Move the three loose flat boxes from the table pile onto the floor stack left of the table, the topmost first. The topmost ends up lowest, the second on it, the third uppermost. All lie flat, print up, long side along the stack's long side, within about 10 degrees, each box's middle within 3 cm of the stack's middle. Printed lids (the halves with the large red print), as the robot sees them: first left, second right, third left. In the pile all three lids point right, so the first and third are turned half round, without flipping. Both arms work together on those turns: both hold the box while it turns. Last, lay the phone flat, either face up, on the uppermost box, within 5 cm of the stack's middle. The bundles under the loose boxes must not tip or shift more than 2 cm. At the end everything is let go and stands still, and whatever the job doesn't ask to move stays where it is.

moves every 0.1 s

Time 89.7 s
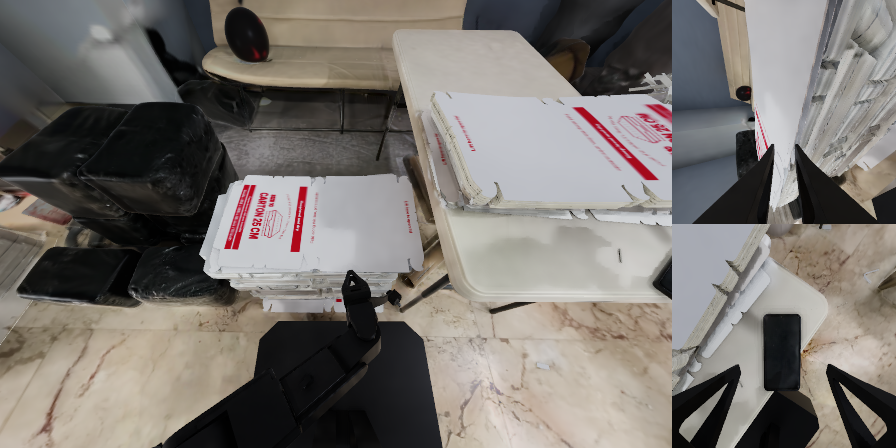C560 R674578280531593522557500418099e642495207 L510650294485540590514591462023e448611218

hold
hold
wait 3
R500503500 L497498500
R499506500 L494496499
R499518501 L480487498
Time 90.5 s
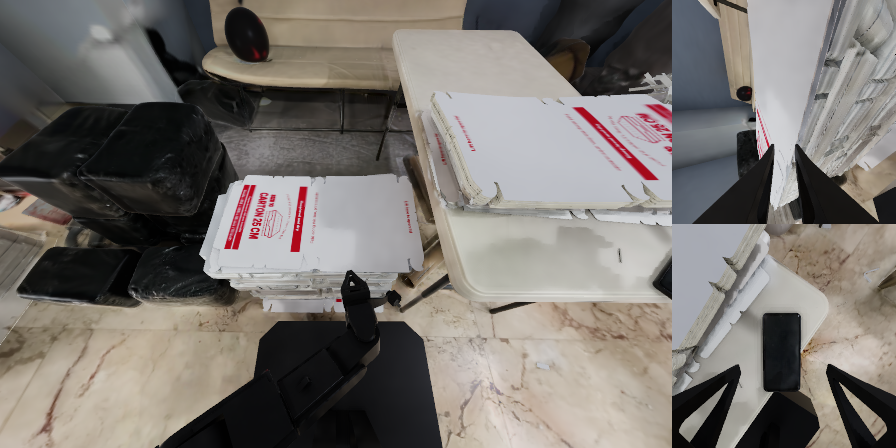C560 R674580280531593522557500418099e643496208 L509648293486540591513591462023e445611217

R499528502 L468480496
R498537500 L454468495
R498540500e506519515 L448462496
R500536498e505518513 L445456497
R500530501 L446455497
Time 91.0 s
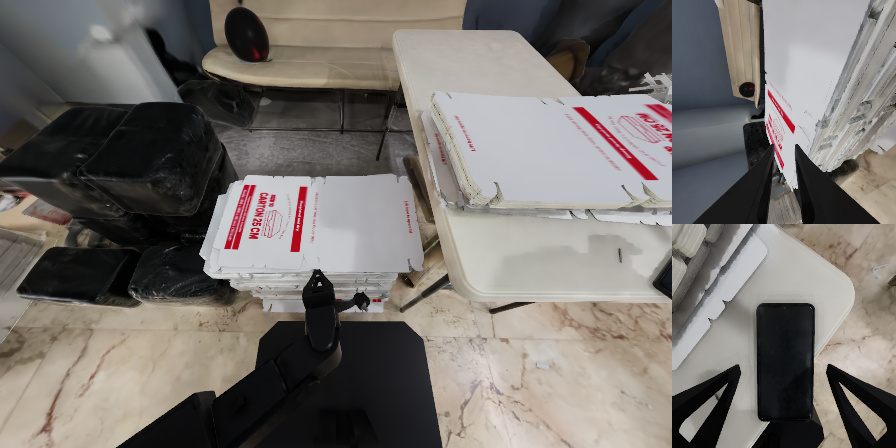C560 R673597281530593522558501418099e645502214 L486633289486541590511591461023e424605210

R501521498 L456462498
R502515498 L464469499
R502509498 L479482500
R501507497 L488490500
R501504498 L496499500
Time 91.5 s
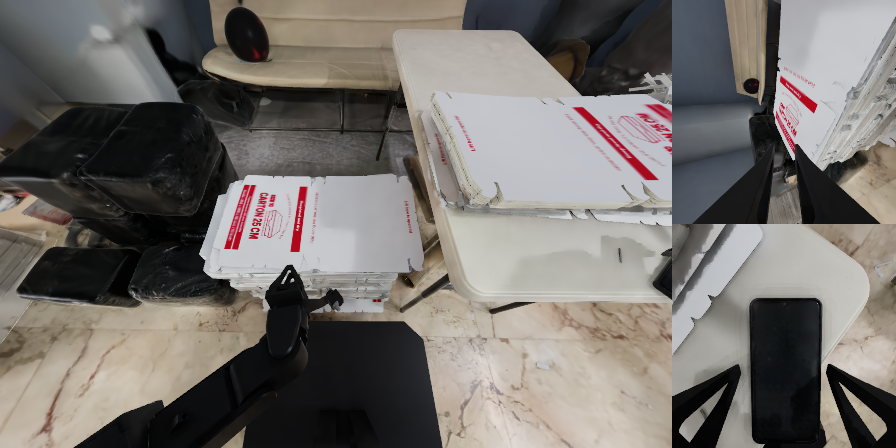C560 R673602281531593522557501418099e646504217 L474622288486539591513592462023e411598208

R500503498 L497501501
R500502498 L497502501
R500502498 L497502501
R500502498 L497502501
R500502498 L497502501
R500502498 L498502501
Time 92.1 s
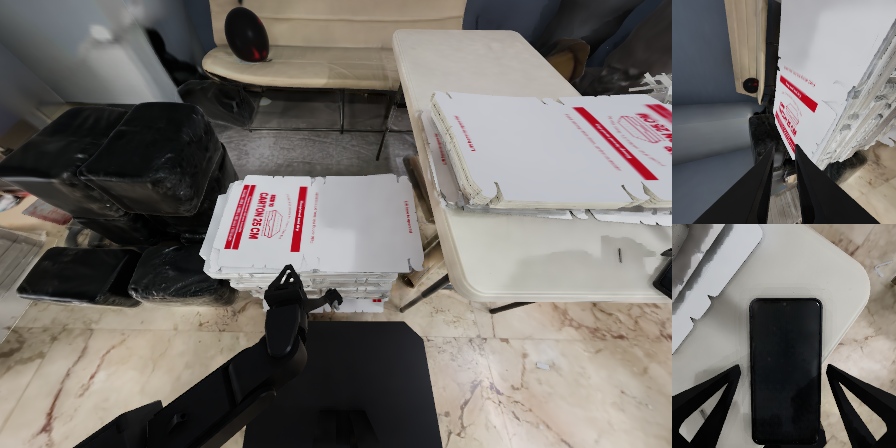C560 R673602281531593522557501418099e646505218 L473622288486540591513592462023e410598207

R500502498 L499502500
hold
hold
hold
R500501499500501500475
R500501500500501500475
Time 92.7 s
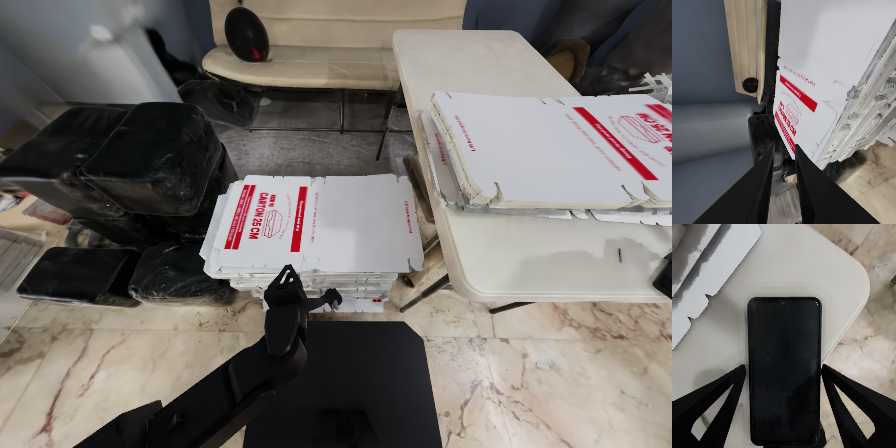C560 R673602281531593522557500418083e646504218 L473622288486540591514591462023e410598207

R499501500500500500487
R500500500500500500494
R500500500500500500494
R500500500500500500494
R499496500500500500504
R500492500
R497477499
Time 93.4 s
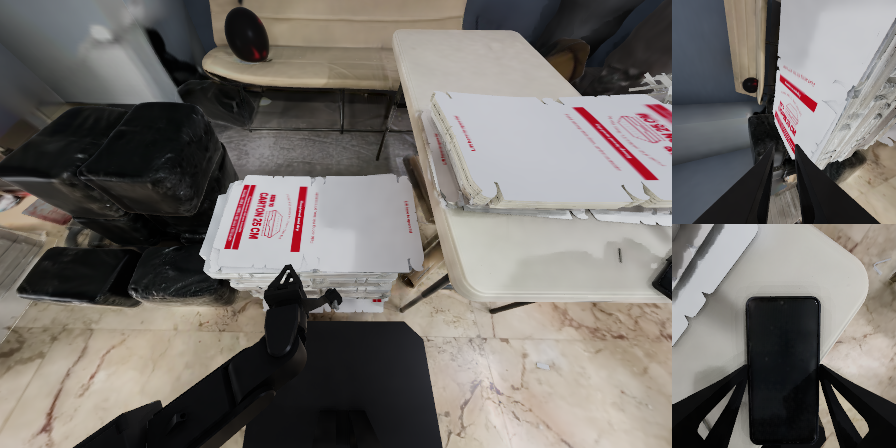C560 R672602280530594519556499417080e646504217 L473622288486540591514591462023e410598207

R494463499
R497452501504499499500
R500448503505500498500
R500461505505500498500e495497475
R500474508505499498500e497503482
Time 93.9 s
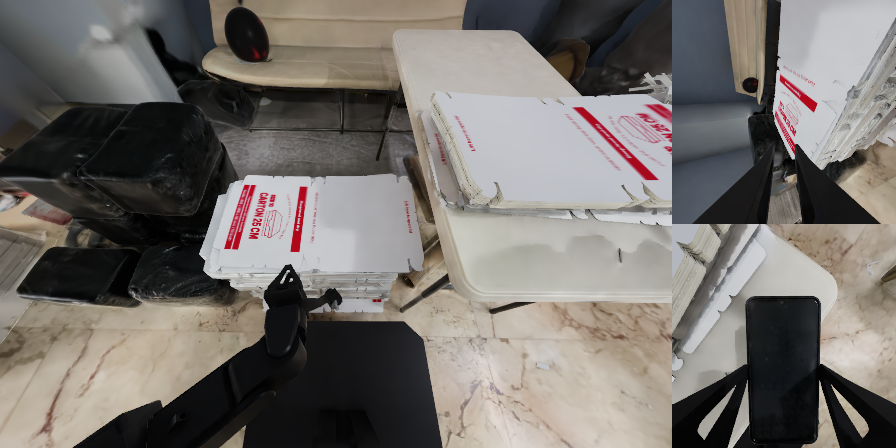C560 R670586278529594519557499418080e644500208 L473622288486540591514591462023e410598207

R500486506504500499500
R501495498
R503495499
R503494500
R504493500
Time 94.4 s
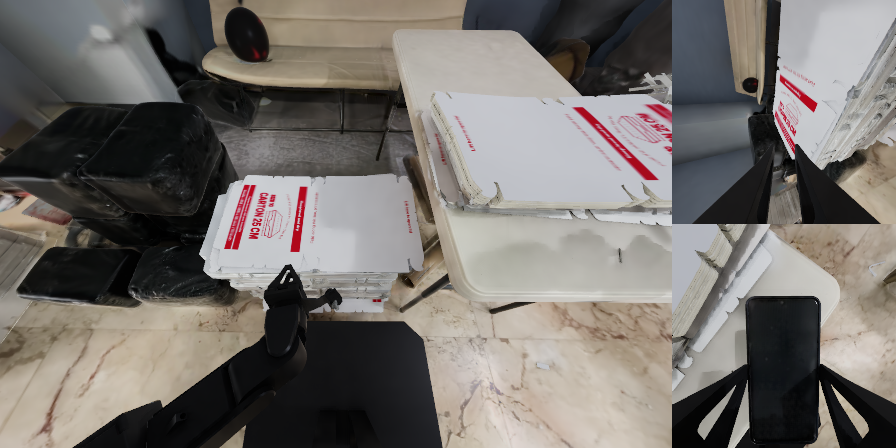C560 R669585279529594520557500418080e644501206 L473622288486540591514591462023e410598207

R504493500
R503495500
R501498500
hold
hold
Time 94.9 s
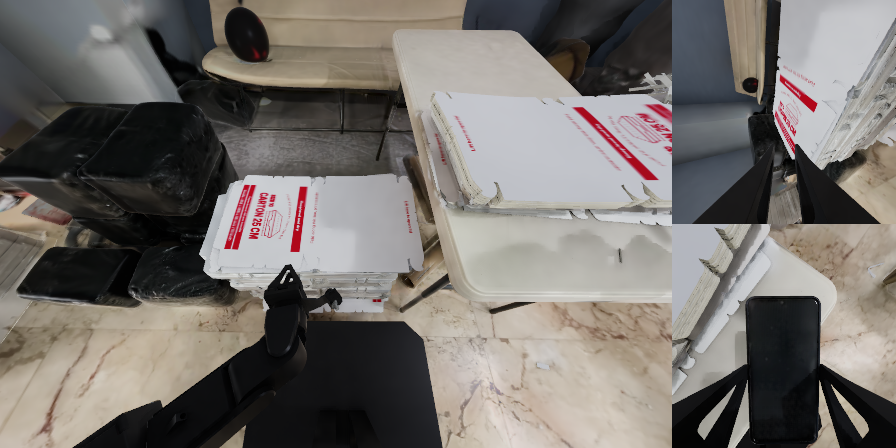C560 R670584279530593521557501418080e643500205 L473622288486540591514591462023e410598207

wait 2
R497499501501499500500
R495499502501498499500
R482496505502493498500
R469494509504488498500
R450491513506482498500
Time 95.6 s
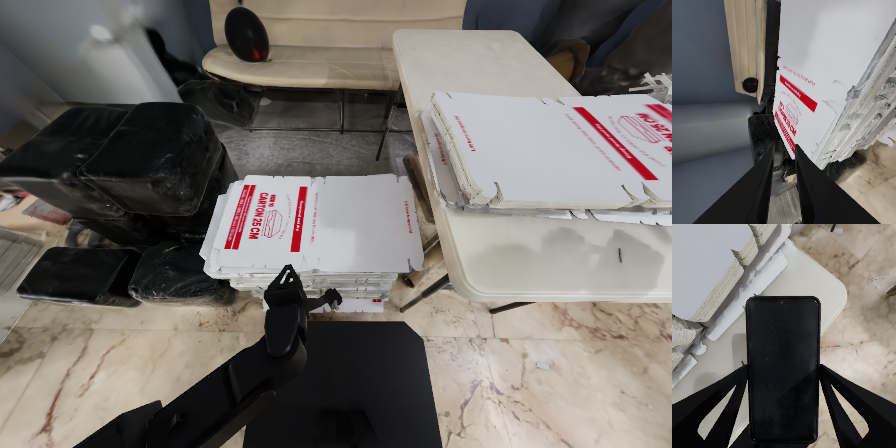C560 R662581281530591528566501425080e643499203 L473622288486540591514591462023e410598207

R440487516508478496500
R428485519508475496500
R425484520509474496500
R423482522510473496500
R423484520509473496500
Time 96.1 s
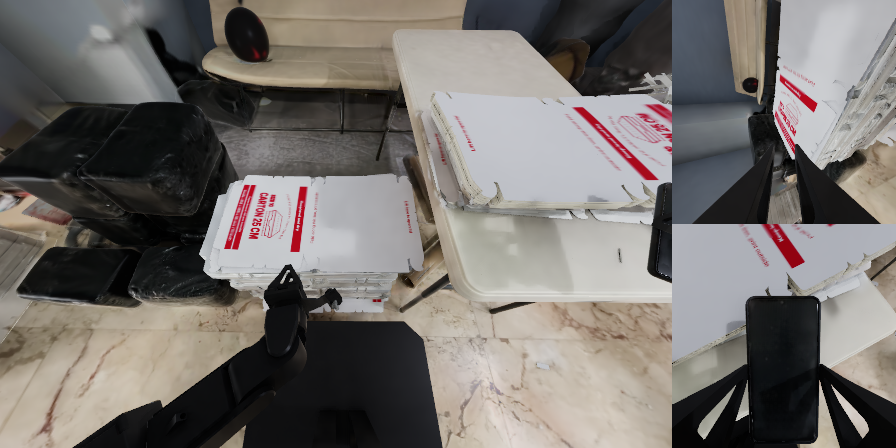C560 R631573289523581553591502458080e642499203 L473622288486540591514591462023e410598207

R422486520507474497500
R420491521505474498500
R419495522503476499500
R421499521500479500500
R418501524499480502500
